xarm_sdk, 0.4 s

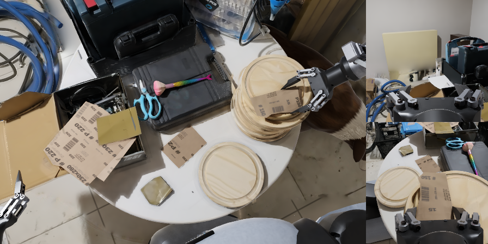R 316 -410 184, 15 63 -76, 97 -22 0, 75. L 419 326 307, 93 -26 -26, -27 -96 0, 90. Camera 129 13 1021, 29 -15 -94, -44 -90 0
right.set_servo_cartesian([316.2, -409.7, 183.5, 179.8, -40.3, 77.2])
right.set_gripper_position(713)
left.set_servo_cartesian([418.5, 326.4, 306.9, 179.9, -74.8, -15.6])
left.set_gripper_position(850)

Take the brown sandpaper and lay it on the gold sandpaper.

right.set_servo_cartesian([317.7, -406.6, 211.9, 179.7, -40.3, 77.4])
right.set_gripper_position(323)
left.set_servo_cartesian([427.1, 273.3, 299.4, 188.8, -70.7, -35.3])
